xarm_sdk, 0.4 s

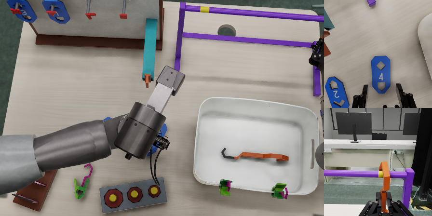R 539 -320 207, 100 3 0, 3 -100 1, 11. L 322 50 55, 16 -7 -98, -39 -92 0, 54. Camera 124 9 975, 28 2 -96, 7 -100 0
right.set_servo_cartesian([539.0, -320.0, 206.9, 101.1, -89.7, 80.6])
right.set_gripper_position(128)
left.set_servo_cartesian([322.4, 49.5, 54.6, -180.0, -10.1, -23.2])
left.set_gripper_position(652)

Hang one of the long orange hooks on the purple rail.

right.set_servo_cartesian([538.6, -318.7, 200.4, 93.3, -89.7, 89.0])
right.set_gripper_position(297)
left.set_servo_cartesian([322.5, 49.6, 54.7, -179.9, -10.2, -23.2])
left.set_gripper_position(662)
